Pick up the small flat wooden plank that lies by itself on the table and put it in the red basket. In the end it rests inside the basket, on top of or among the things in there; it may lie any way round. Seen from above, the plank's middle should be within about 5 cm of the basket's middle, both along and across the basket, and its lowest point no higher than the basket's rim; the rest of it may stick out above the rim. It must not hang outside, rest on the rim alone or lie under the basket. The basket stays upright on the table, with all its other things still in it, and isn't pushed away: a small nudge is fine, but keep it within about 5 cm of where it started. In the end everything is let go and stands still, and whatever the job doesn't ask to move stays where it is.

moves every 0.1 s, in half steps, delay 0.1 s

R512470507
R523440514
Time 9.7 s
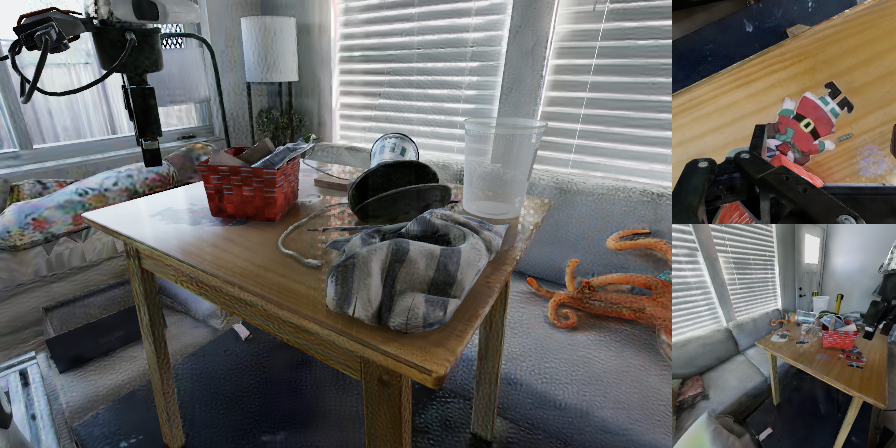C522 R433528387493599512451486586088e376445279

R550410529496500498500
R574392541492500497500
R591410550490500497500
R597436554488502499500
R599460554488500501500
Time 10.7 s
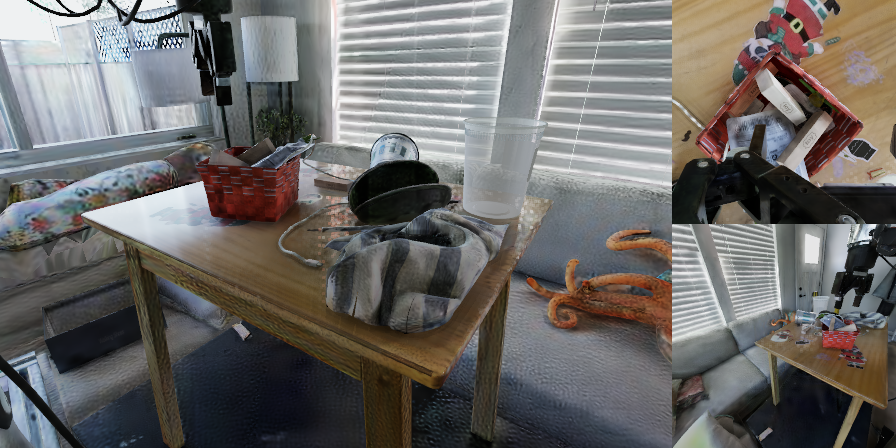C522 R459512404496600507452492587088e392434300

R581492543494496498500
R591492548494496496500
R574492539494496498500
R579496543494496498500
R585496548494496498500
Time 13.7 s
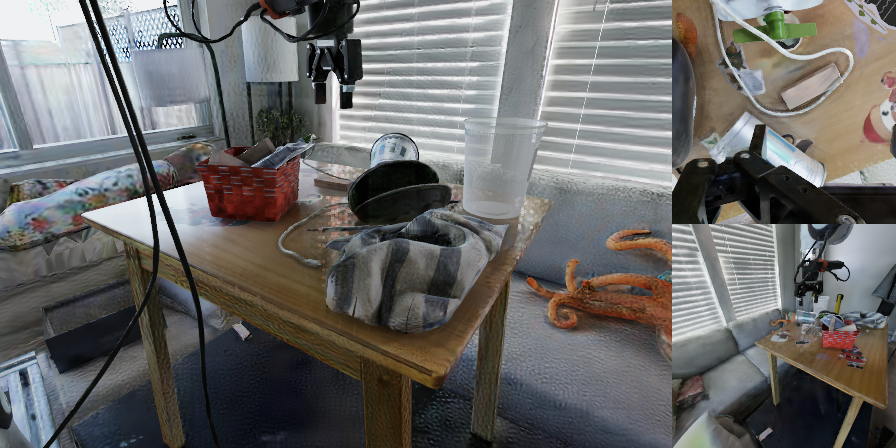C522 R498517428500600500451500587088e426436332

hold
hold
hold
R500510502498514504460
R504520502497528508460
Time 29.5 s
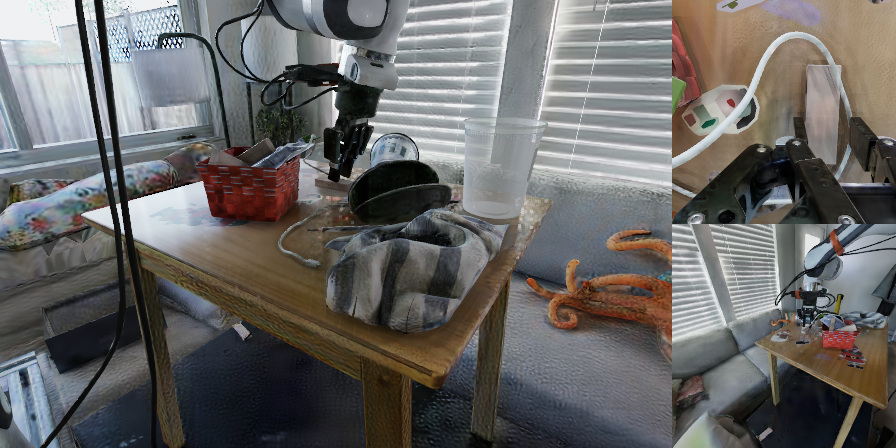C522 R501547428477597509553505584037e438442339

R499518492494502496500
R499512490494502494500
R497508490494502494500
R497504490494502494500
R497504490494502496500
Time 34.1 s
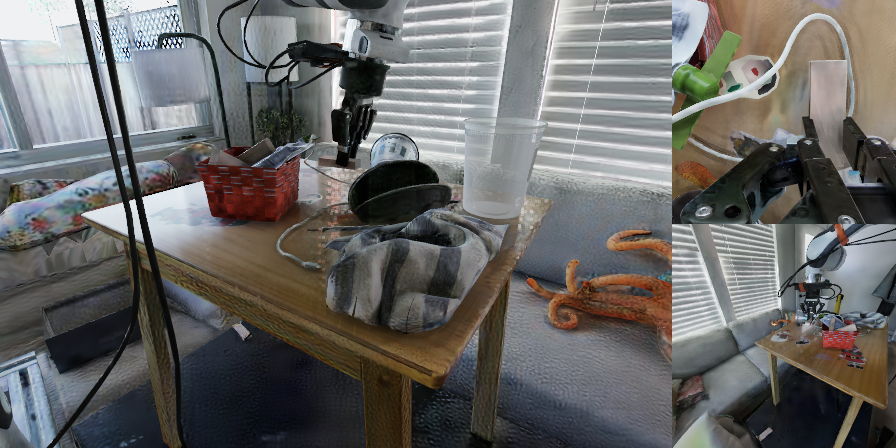C522 R503538423479598505547505588025e436441337

R496502504
R498502502
hold
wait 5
R500466502
R502432502
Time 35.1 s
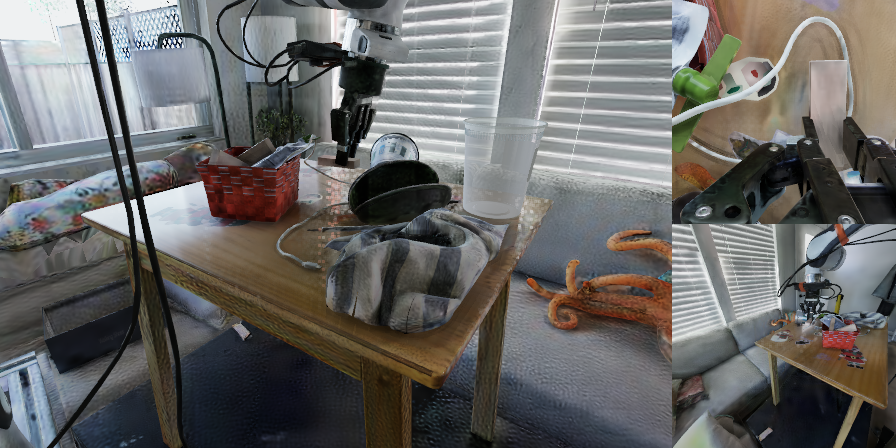C522 R503538424479598505546506588025e436440336

R504400502500492496490
R504380500503484492490
R500384496503470486490
R497398490503458482490
R485416479501452480490
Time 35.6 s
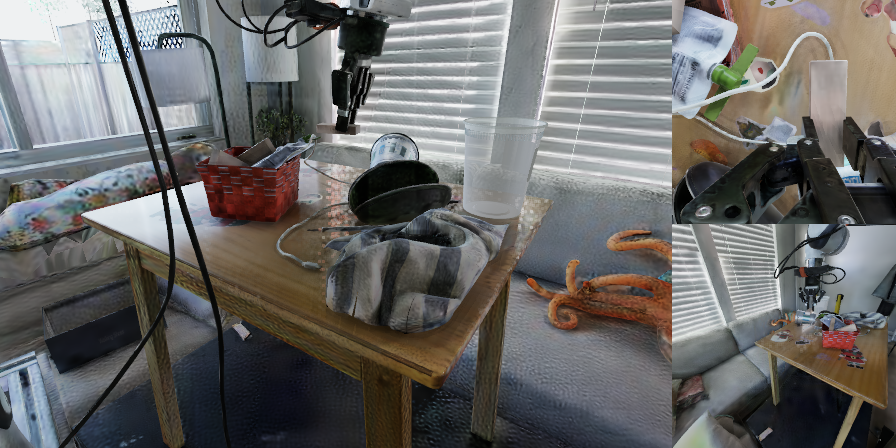C522 R503517424483598505533501594025e432438333

R476428470501450480490
R463444458501448480490
R451458447501448478490
R440478436501448478490
R434492432504448476490
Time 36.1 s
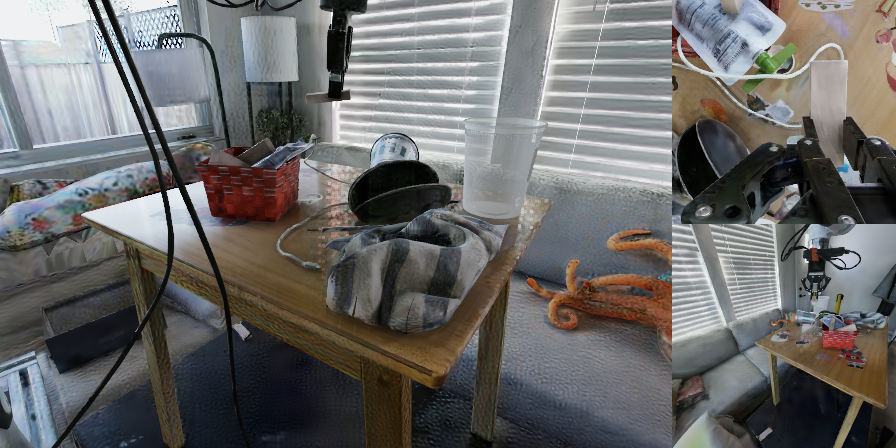C522 R496507418492600502501498600025e422434326

R434504434506446474490
R434512432506446474490
R434514432506446474490
R434514432508448472490
R440512436508450474490
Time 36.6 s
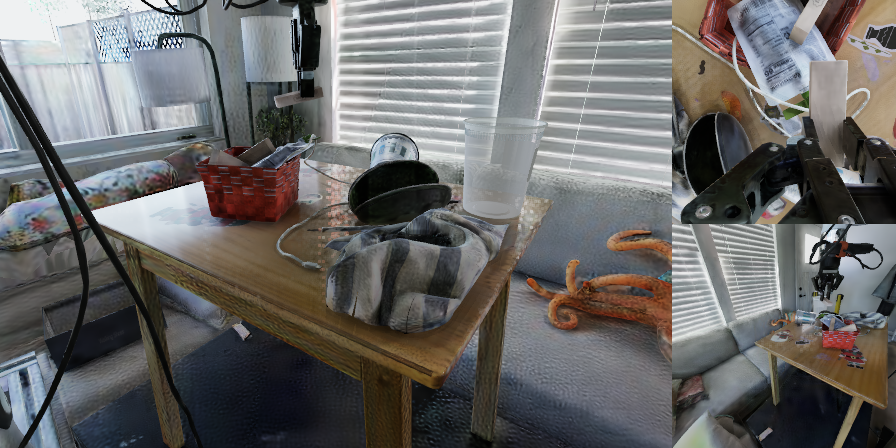C522 R485508409501600503472497596025e409432315

R446510440508456476490
R455508449507462478490
R472506464507474482490
R480504471507478486490
R485502477507480488490
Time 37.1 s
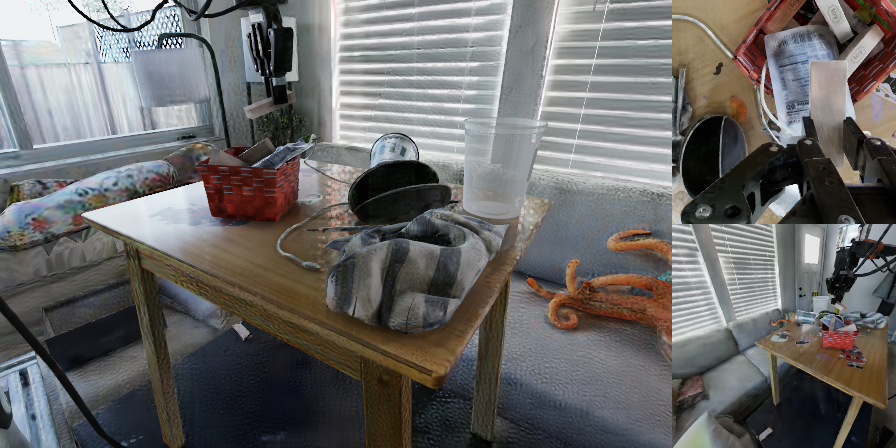C522 R477510402509599506452499588025e397432304

R487502481507480488490
R489500483507482488490
R489500483507482488490
R489498483507484488490
R489498483507484490490
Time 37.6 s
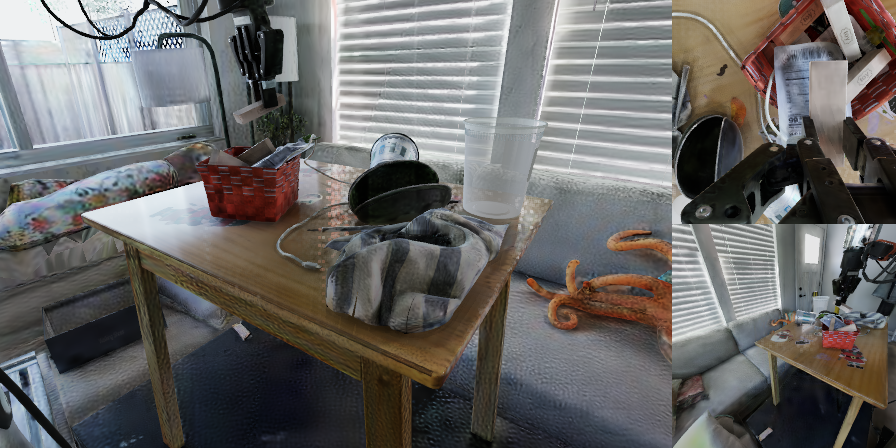C522 R474510399512599508444500583025e392434299

R493498488507486490490
R499498492507490492490
R502496496506494494490
R506496498506496494490
R506496500506496494490
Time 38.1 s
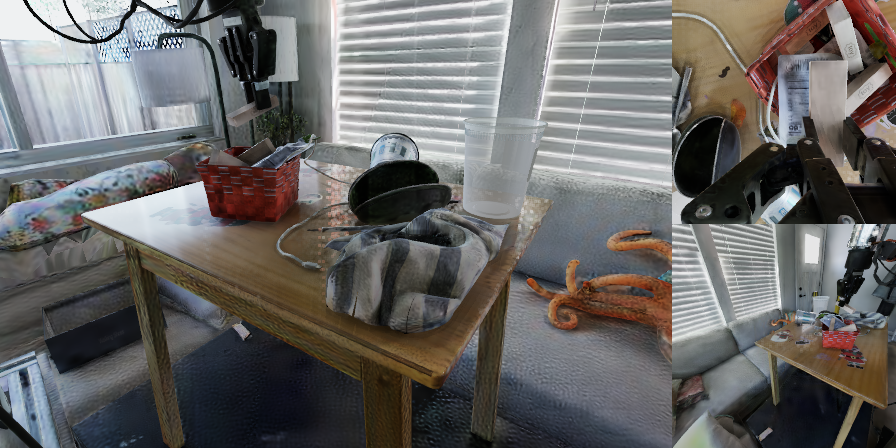C522 R472511397513599509441501581024e390435296

R506496500506496494490
R504496498504496496490
hold
hold
hold
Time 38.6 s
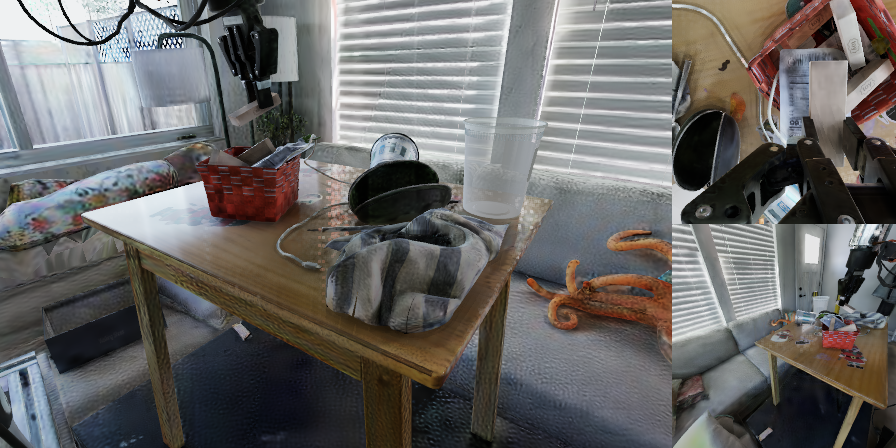C522 R473510397515598511439500579024e390435294

hold
hold
hold
R500530500
R500554498
R498568496
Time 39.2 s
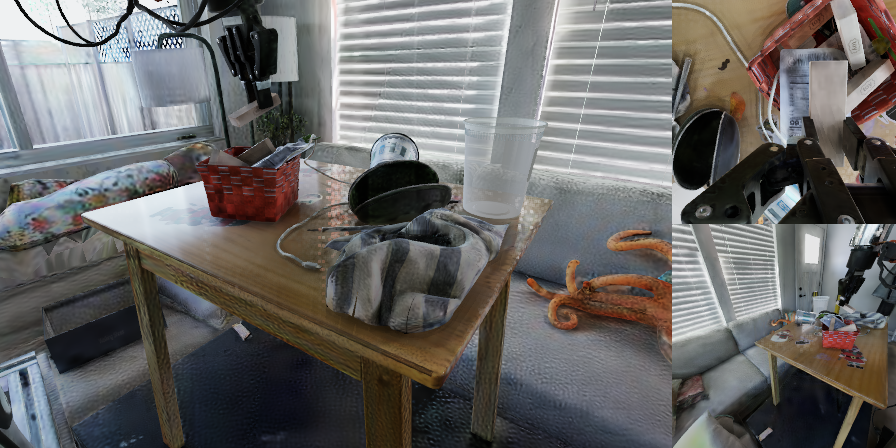C522 R473512397515598512439500579024e390435294

R498556496
R498548498
R500540502
R500536504
R500534504
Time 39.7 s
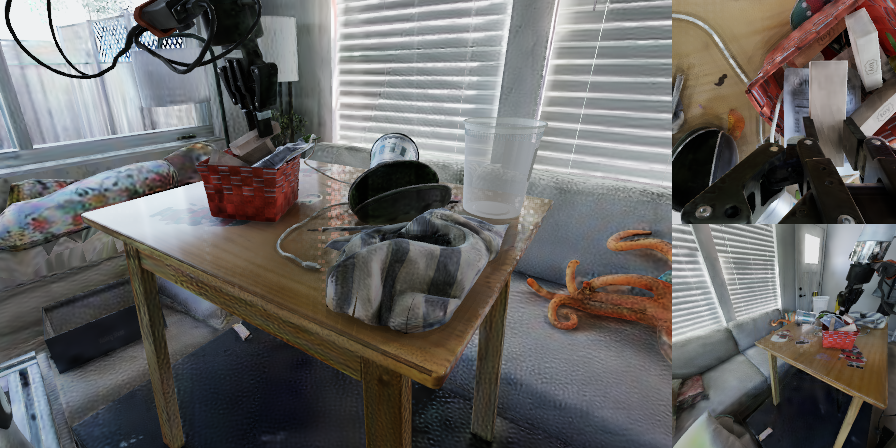C522 R472522395515598512439500579024e390435294

R500530504
R502528504
R502524504
R502524506
R502524506
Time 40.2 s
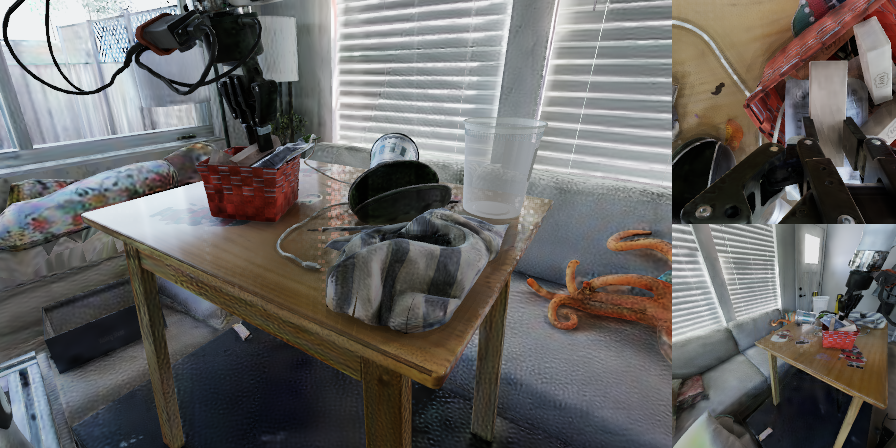C522 R472526395515598512439500579024e391435294

R502518506
R502512506
R502506506
R502504506
R502502506
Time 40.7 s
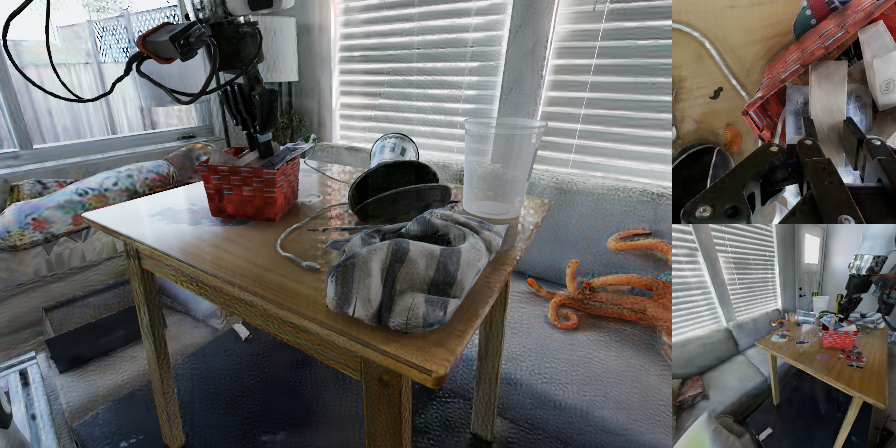C522 R472528395515598512439500579024e391435295

R502502506
R502500504
R502498504
R504496502
R504494502
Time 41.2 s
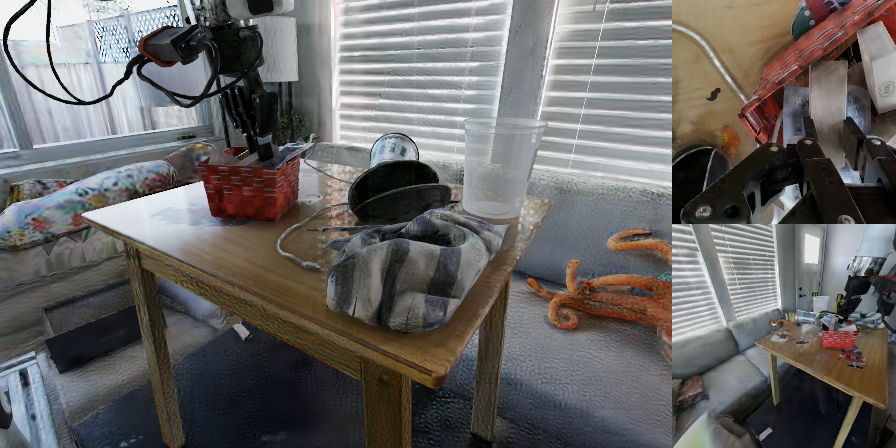C522 R472528395515598512438500579024e392435295

R504496502
hold
hold
hold
hold
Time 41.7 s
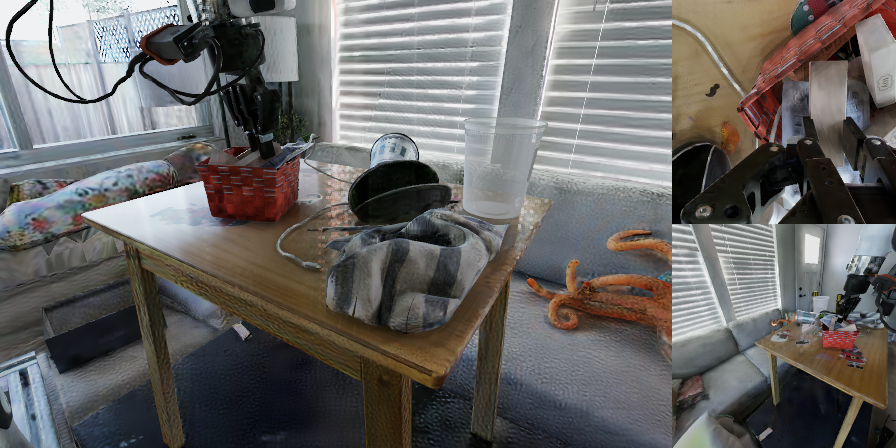C522 R472528396515598512439500579024e392434296

hold
hold
R498500498500498500514
R498500498500498500511
R498500498500498500511
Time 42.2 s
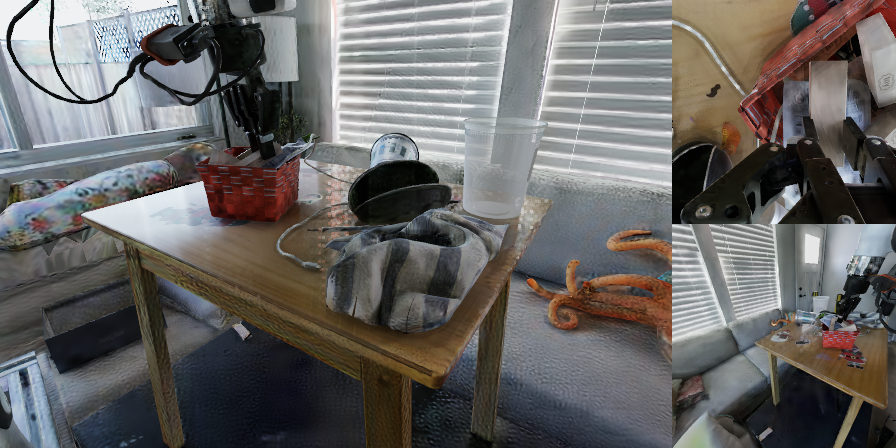C522 R472528396515598512439500579031e392434296

hold
hold
hold
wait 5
R494472496
R492446493
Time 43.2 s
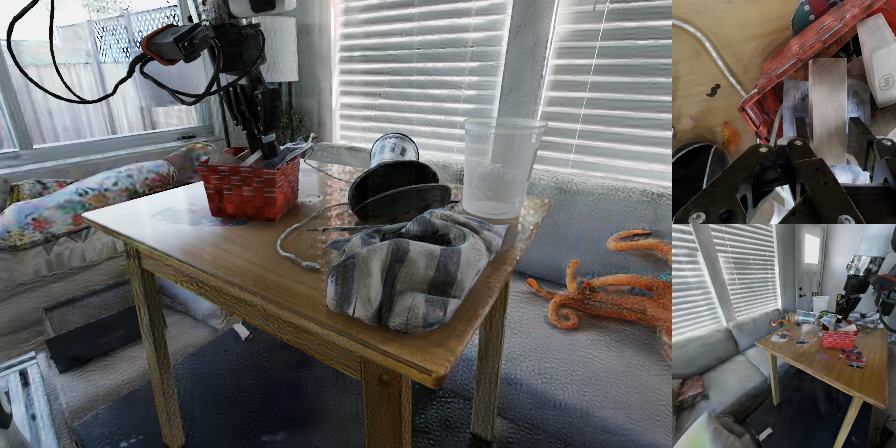C522 R472528396515598511439500579035e391435295

R490410493
R490384495
R492372495
R496372498
R498412500
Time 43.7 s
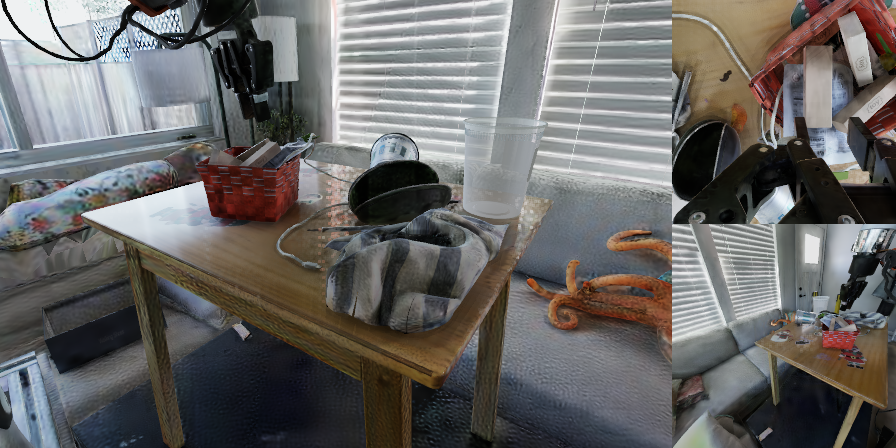C522 R471510395516598511438501579035e388436292

R502450502
R504484502
R506500500
R506502500
R506502502
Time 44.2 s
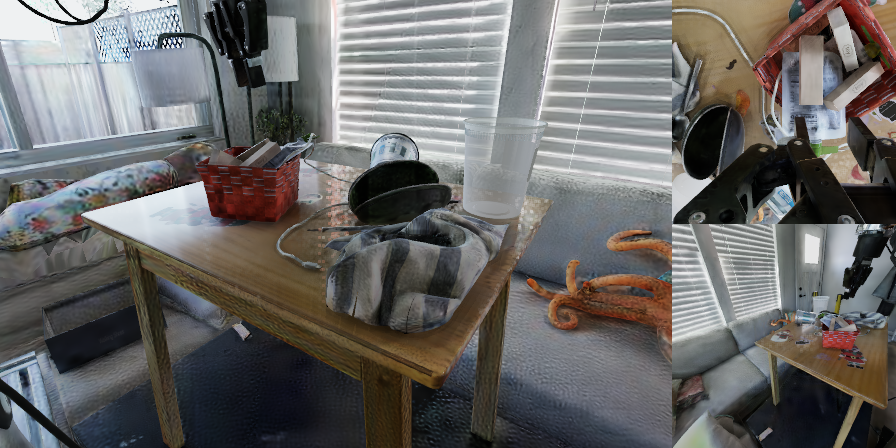C522 R470503394516598511438501579035e387437291

R506502502
R504502504
R502500506
R500498506
R498498506
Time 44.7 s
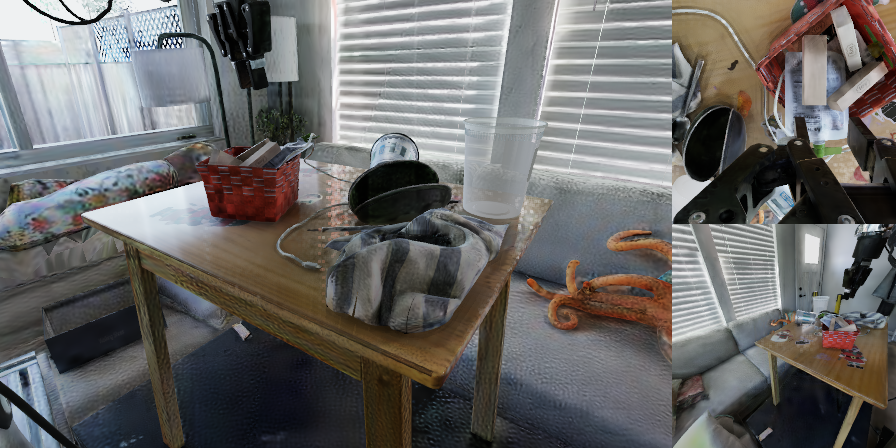C522 R471504394515598511438501579035e388436291

R498498504
R496498502
R496500502
R496500500
hold
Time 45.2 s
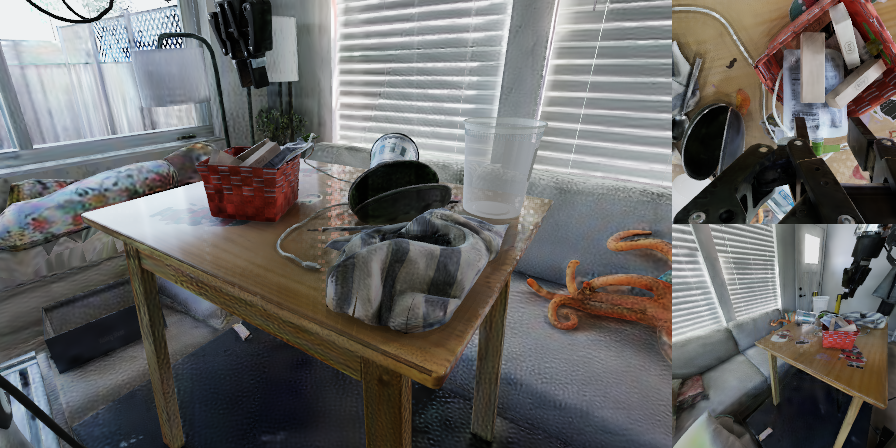C522 R471503395515598512438500579035e388436291

hold
hold
hold
hold
hold
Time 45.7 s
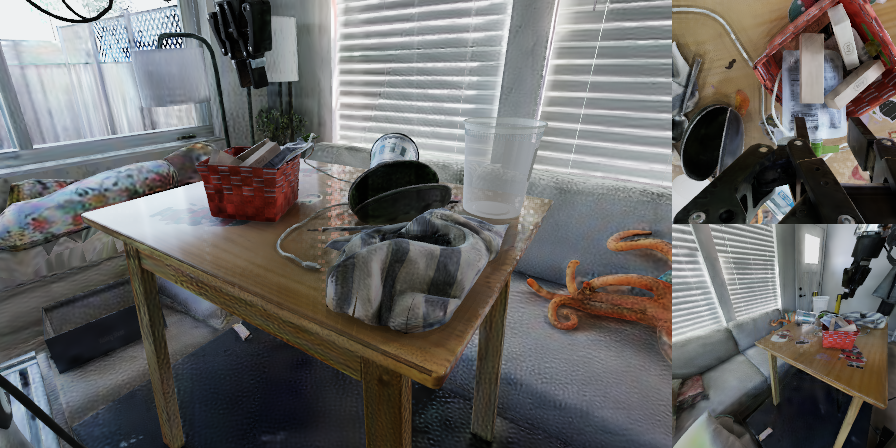C522 R471504395515598512438500579035e388436291

hold
hold
hold
hold
hold
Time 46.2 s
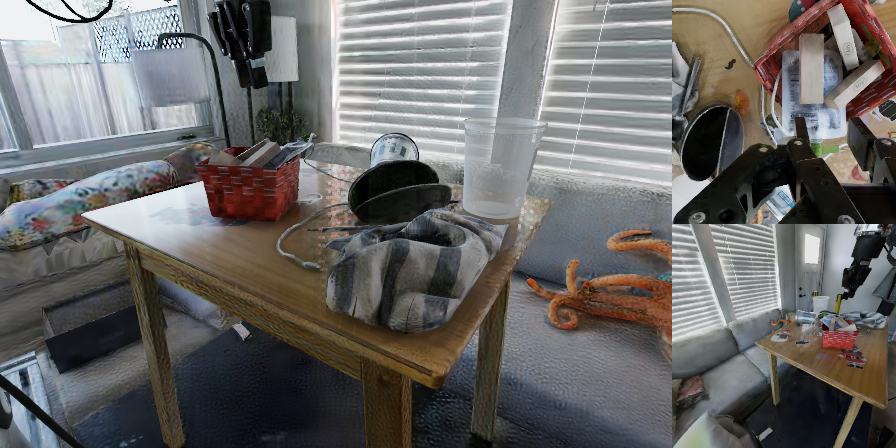C522 R471504395515598512438500579035e388436291

done
